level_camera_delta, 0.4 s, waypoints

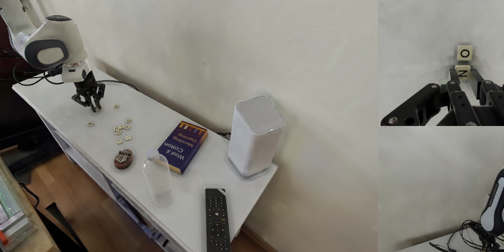R -401 540 679, -1 100 0, 62 1 78, 18. Camera 563, -2 70 72, 100 3 0

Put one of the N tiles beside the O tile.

R501507505500503499482
